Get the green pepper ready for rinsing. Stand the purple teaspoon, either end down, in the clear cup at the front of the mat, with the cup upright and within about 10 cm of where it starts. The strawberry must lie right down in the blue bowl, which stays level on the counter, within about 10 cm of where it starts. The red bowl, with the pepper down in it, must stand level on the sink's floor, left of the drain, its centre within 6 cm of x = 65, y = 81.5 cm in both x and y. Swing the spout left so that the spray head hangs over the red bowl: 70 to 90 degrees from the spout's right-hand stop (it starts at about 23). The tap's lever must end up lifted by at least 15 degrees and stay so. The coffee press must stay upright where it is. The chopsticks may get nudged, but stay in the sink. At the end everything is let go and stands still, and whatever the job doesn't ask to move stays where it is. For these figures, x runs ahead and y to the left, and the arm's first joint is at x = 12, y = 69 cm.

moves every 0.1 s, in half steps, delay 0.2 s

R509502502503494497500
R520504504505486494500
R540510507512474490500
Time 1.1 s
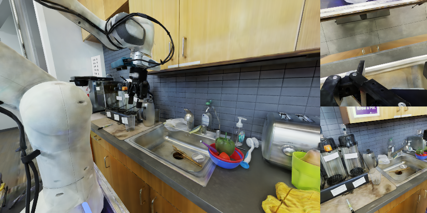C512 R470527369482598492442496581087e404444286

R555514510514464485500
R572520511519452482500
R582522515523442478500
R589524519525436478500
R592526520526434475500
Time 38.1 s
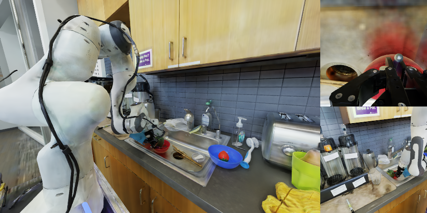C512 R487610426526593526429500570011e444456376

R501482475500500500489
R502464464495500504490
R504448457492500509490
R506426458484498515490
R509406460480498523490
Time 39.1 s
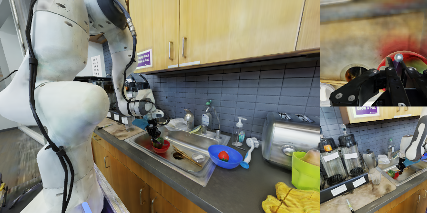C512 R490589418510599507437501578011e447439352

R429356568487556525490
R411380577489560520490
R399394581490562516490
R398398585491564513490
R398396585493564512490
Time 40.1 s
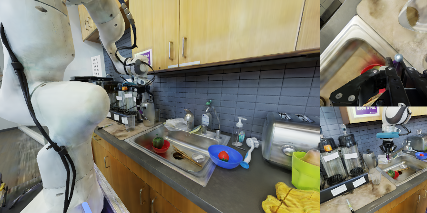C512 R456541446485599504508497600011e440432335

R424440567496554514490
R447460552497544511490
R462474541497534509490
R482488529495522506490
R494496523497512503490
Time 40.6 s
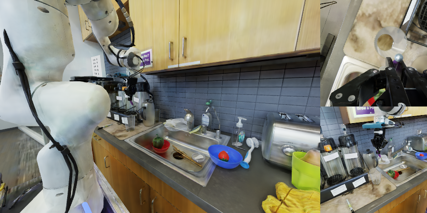C512 R440528457479597511539498592011e438432335

R501502518496508501490
R503504516496504501490
R505504515
R505504515
R504504513
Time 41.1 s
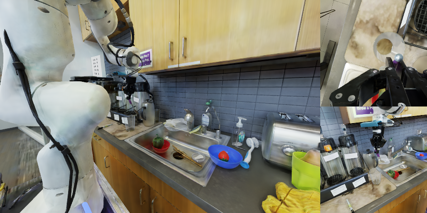C512 R439528458478597512543499590011e438433336

R503504510
R504502505
R504498501
R503496497
R501496496
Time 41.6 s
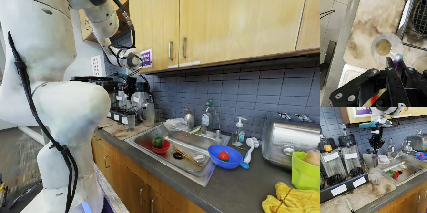C512 R439528460478597510544500590011e438433338

R499498496
R499498496
R499498496
R501498496
R501498496
R501498496
R485494505504500505490
R471490513505500509490
R448482528510500518490
R434478543513498523490
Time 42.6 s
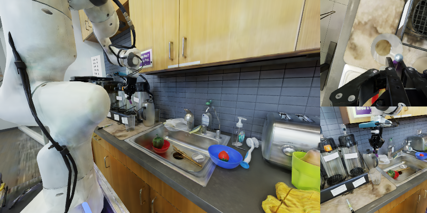C512 R438528461476596511544501590011e438433338

R437494546516498524490
R447516547517498520490
R472558538513498515490
R489594526509498510490
R505622515509498508490
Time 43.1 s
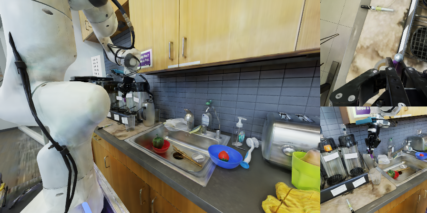C512 R426525466461591517544502590011e438434340

R513634509508500506490
R516628504507500504490
R517616501506500500490
R515594502
R511576503
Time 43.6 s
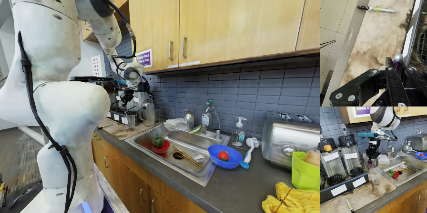C512 R426546467455587519544503590011e438436348

R511562503
R511554501
R511540501
R511528501
R509520502
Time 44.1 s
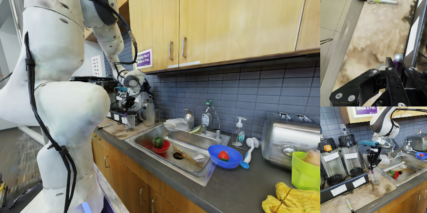C512 R427556467455587520544502590011e439439353

R509516502
R506514500
R504510499
R502506499
hold
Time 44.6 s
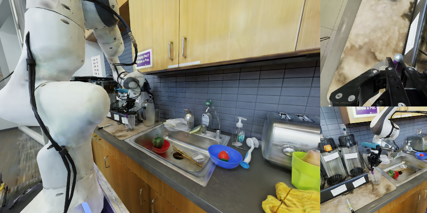C512 R428558467457588521544500590011e439439354

hold
hold
R500498500501500502540
R500498500501500502540
R500498500501500502540
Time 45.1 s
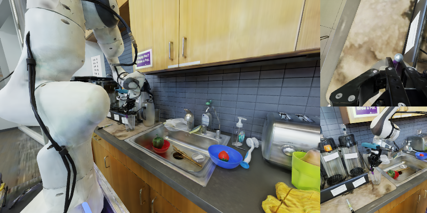C512 R428558467457588521544500590011e439439354

R499498498500500500535
R508482493498500501525
R516466491498500501515
R535436479499496498505
R553408467499492496500
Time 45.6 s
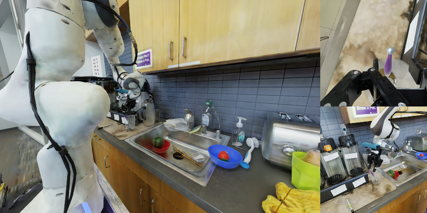C512 R429558468457587522544499590056e439439353

R583404443500476487500
R607412426499464477500
R626430412501450468500
R634446403502440464500
R636456398502436460500
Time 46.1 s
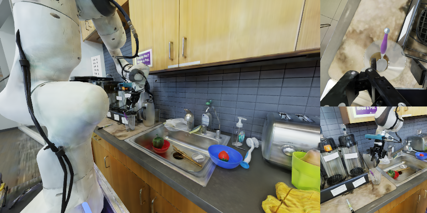C512 R444544461462591518530493595056e441435344

R638462395502434460500
R638466391502432458500
R642468388502432458500
R647472386502432458500
R649476386502432460500
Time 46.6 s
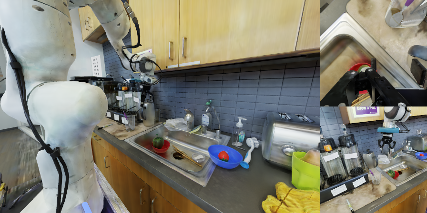C512 R471538445482598510486487598056e442433334

R654482386504434459500
R655490390504436459500
R656496394506436458500
R655500397507436460500
R651502400505438461500
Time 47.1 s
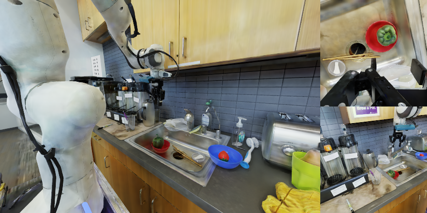C512 R502535427504599510445494583056e442431324

R648502403505440463500
R629502415504446465500
R613502424503452470500
R583500443503462476500
R560498457502470480500
